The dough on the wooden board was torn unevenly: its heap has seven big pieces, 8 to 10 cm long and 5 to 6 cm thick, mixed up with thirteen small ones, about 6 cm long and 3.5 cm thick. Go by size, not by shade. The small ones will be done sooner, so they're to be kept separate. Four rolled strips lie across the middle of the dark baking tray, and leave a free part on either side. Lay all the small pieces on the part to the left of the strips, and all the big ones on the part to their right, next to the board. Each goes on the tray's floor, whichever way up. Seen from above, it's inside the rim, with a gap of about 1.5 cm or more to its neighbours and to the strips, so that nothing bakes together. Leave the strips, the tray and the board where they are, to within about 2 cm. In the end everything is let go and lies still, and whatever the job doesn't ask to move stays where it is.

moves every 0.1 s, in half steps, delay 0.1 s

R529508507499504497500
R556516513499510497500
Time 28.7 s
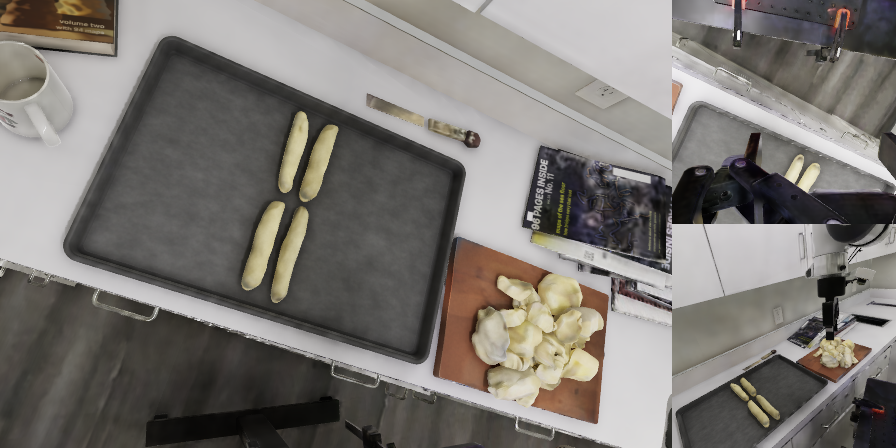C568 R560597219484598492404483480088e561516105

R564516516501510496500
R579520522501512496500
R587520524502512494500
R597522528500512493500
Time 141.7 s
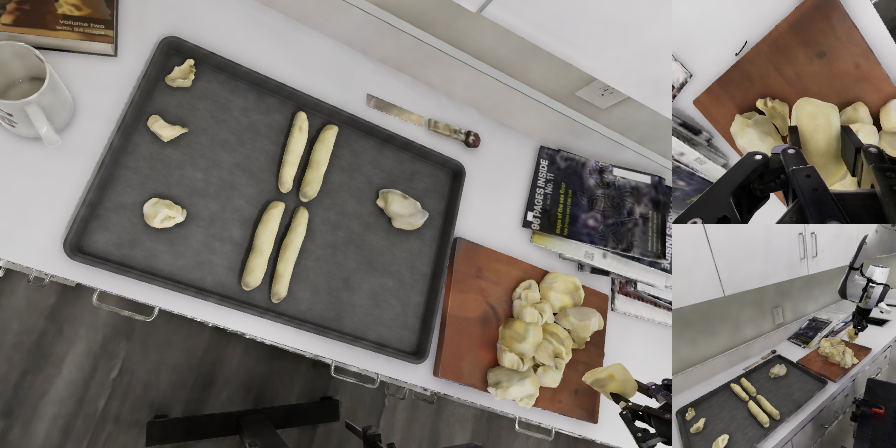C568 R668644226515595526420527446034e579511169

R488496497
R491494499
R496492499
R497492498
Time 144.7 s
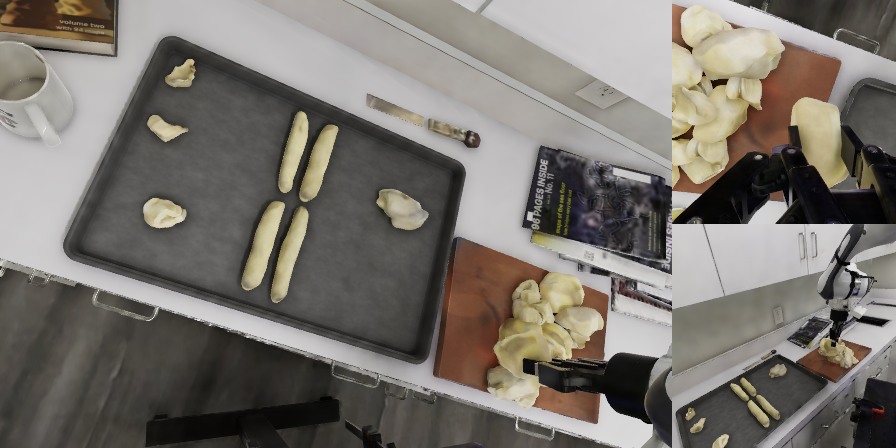C568 R617641239481598506402481504034e567506162

R437522552487530520490
R432524556484532521490
R441522552485528519490
R435524555483528518490
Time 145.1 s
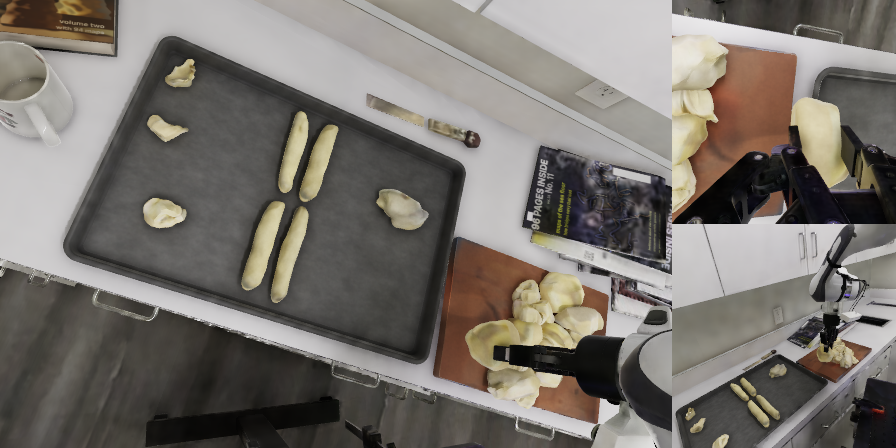C568 R607643243474597502405474518034e567507166

R431524557482530519490
R437522554483528518490
R433524557483530518490
R428526558481532518490
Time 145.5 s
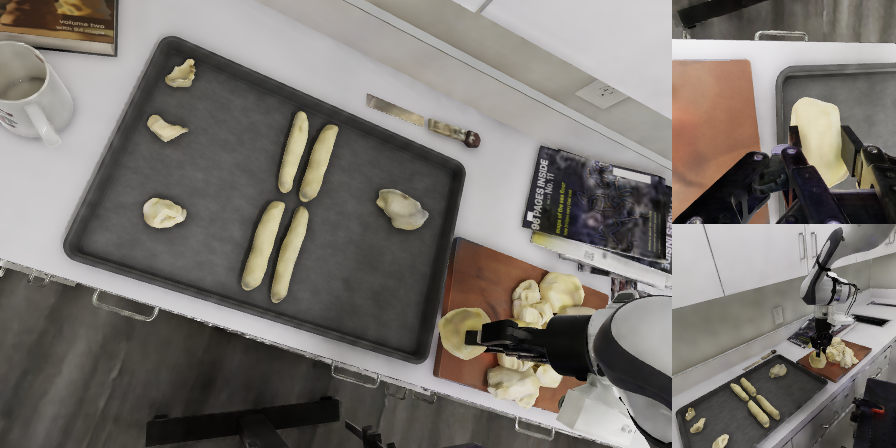C568 R597645248467594498411470533034e567508171

R436524553483528518490
R429526556481528518490
R425528558478530519490
R433526554480526516490
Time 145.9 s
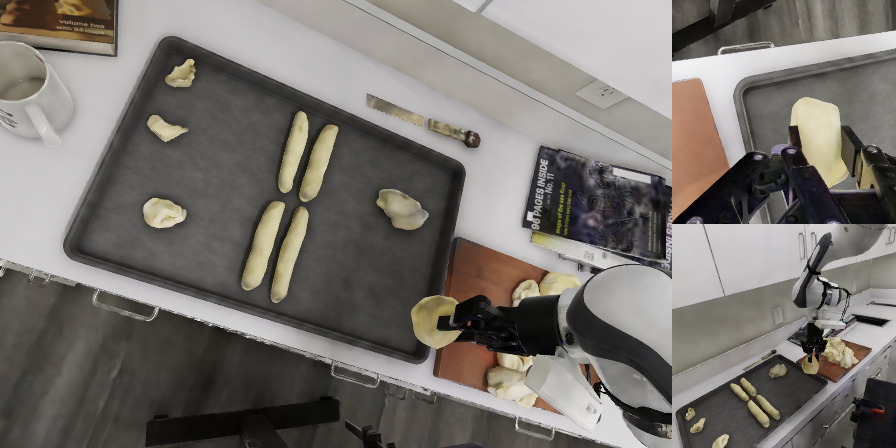C568 R586647252459591494419467548034e567510176

R429530556479526517490
R422532556477528516490
R428530553479526517490
R425540551480524516490
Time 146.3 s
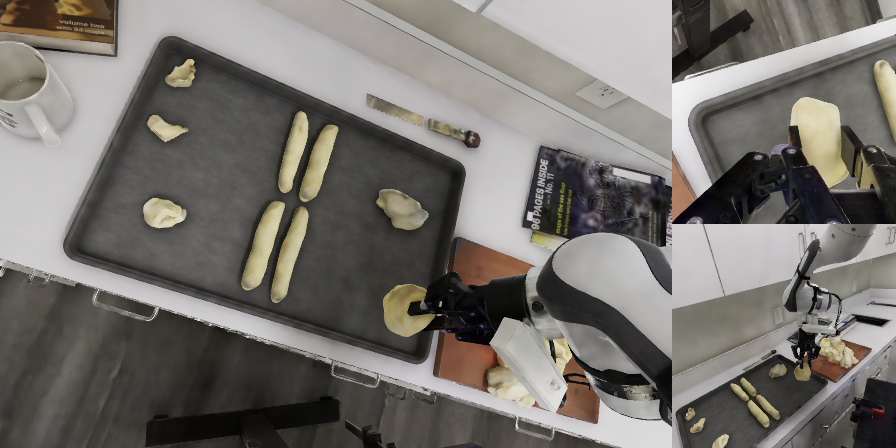C568 R575650257453588489428469561034e566513182

R422546549480524516490
R430546544481522514490
R437552537485516512490
R446552531489512509490
